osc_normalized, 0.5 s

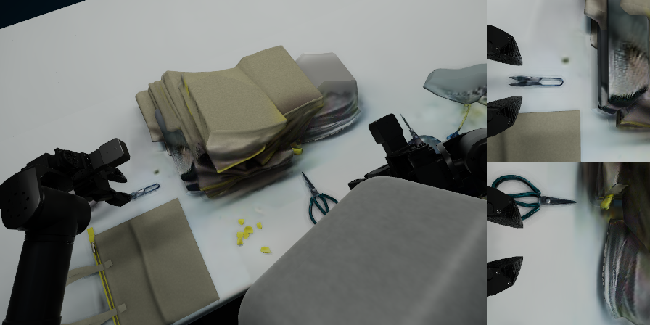R 224 -312 107, 26 0 -97, 0 -100 0, 40. L 484 254 71, 0 -26 -97, -100 2 0, 43. Camera 158 59 860, 31 -15 -94, -44 -90 0

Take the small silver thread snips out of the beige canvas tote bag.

[0.000, 0.000, 0.000, 0.000, 0.000, 0.000, 0.13, 0.003, -0.154, -0.275, 0.001, -0.009, -0.013, 0.10]
